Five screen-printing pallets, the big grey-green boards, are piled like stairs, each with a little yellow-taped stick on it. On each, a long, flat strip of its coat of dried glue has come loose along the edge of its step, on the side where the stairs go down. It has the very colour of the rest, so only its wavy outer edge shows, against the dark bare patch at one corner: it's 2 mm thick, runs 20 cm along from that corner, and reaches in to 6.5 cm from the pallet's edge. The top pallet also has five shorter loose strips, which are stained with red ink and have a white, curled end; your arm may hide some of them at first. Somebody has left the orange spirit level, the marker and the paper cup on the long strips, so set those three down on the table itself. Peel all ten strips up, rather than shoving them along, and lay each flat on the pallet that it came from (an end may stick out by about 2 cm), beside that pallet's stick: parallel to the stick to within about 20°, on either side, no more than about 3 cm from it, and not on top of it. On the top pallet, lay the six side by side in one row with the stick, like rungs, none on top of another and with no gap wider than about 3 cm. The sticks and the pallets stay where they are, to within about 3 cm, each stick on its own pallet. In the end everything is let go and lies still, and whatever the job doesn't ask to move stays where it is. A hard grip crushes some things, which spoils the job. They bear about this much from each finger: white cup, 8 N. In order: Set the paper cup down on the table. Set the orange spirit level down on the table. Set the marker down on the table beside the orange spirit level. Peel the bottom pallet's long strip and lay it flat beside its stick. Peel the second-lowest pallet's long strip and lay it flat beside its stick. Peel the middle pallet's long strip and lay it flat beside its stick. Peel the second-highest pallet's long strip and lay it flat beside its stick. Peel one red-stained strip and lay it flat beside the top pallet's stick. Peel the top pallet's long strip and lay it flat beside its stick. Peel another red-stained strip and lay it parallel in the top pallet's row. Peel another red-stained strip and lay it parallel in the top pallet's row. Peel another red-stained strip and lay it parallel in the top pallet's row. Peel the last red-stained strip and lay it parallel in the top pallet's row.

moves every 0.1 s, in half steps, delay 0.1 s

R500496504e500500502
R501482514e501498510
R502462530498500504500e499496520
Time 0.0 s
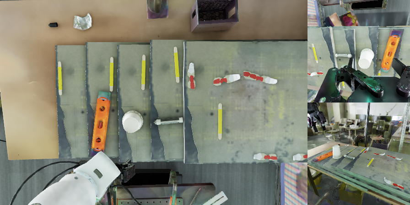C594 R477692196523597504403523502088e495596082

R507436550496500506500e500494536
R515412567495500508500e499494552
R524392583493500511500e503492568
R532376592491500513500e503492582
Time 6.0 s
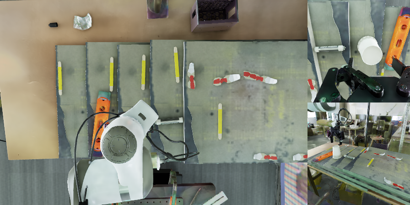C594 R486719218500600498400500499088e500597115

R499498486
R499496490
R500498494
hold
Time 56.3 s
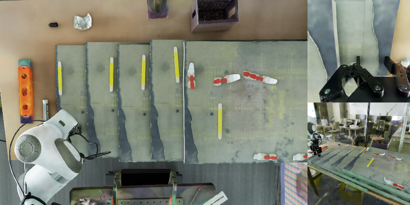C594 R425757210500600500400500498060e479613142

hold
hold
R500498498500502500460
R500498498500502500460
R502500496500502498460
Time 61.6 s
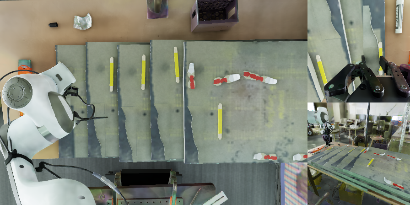C594 R428740247499600501401499513038e480621152

R501558570
R497564548
R498560530
R497554520
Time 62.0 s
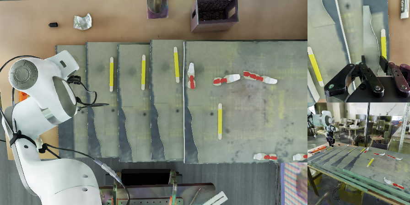C594 R429747255499600500401499515038e478630159

R499544518
R499536518
R499530518
R499526518
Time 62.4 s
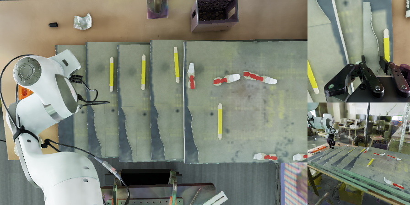C594 R428753256500600498401500516038e477634161

R499526518
R499524518
R499524518
R499522518
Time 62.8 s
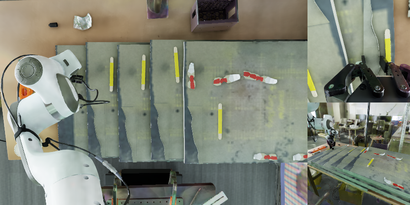C594 R428755256500600498401500516038e477635162

R501522518
R501522518
R501520518
R501518518
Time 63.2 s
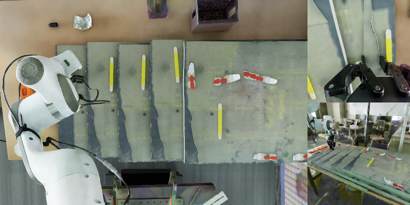C594 R428756256500600498401500516038e477636162

R501516518
R501516518
R501516516
R501516512
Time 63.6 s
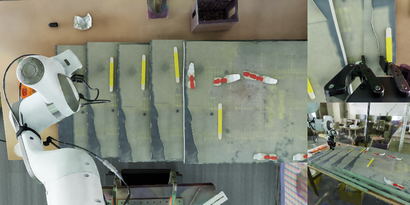C594 R428756256499600498401500516038e477636162

R500500500500500500490
hold
hold
hold
R500498498502500498514
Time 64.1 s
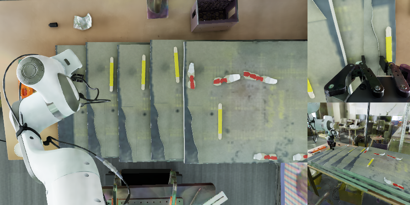C594 R428756257499600499401499515038e477636162

R500498498502500498510
R504468494502500498510
R505436492
R520424469502496498512
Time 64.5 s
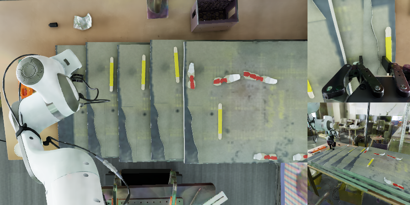C594 R428756257499600499401499515048e477635162

R536418441502494498512
R541434429498494496509
R552452412498492496500
R560464402498492498500
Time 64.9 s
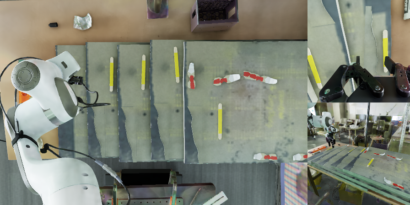C594 R430747253500600500401500513060e479628157

R565474393500490500500
R556478408500492500500
R556474402500492500500
R553472398500490500500
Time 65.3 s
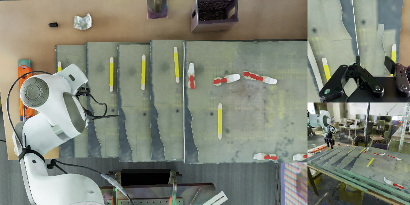C594 R436746244501600500400501510060e482620151

R557472392500490502500
R548472407500492502500
R548472403500492502500
R549472400500490502500
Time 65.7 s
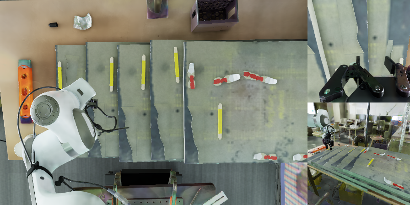C594 R443745233501600500400501506060e485613145

R551472392500490502500
R542474409500492504500
R540484413500494504500
R537494419500494504500
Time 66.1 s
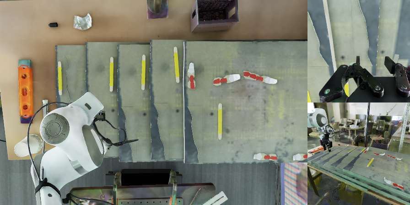C594 R449744223502600500400502502060e488607138

R533502426500494504500
R524512440
R515514457
R508516469
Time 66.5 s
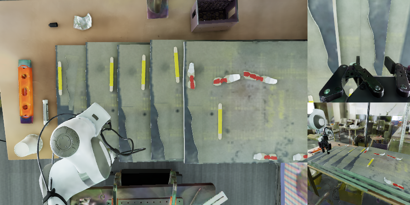C594 R453746215501600499400501499060e490605134

R505514478
R503514482
R503514486
R503516488
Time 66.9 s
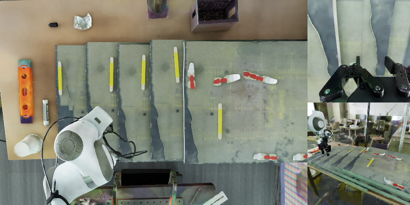C594 R454749213501600500400501499060e490605134

R503516488
R503514490
R503508490
R503502492
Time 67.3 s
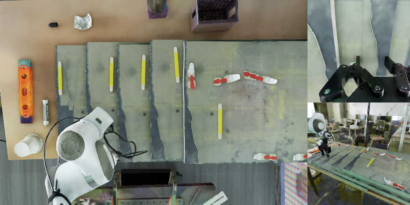C594 R454752213500600500400500499060e489606136

R505498492
R506498494
R505498492
R505498492
R503498492
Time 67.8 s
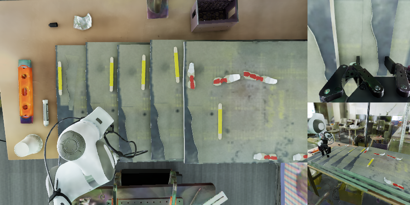C594 R454752213500600500400500499060e489606136

R503498492
R503498492
R503498492
R502496494500498498460
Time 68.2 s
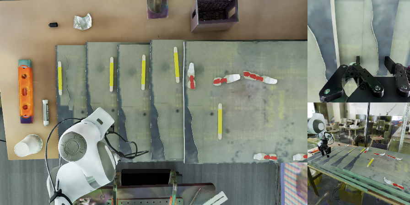C594 R454752212499600500400499499060e490606136

R500496496500498498460
R498498498500500498460
R500502500498500498460
R496504500498500498462
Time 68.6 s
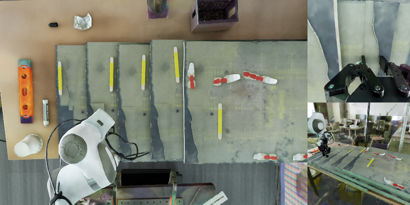C594 R455751212500600501400500498038e490605134

R496504500498500498462
R496474500498500498462
R496442500
R496404500
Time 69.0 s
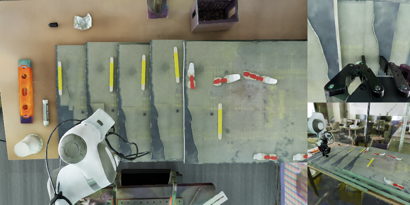C594 R455751212500600500400500498038e491605134

R496370500
R498388502
R498418500
R498456498
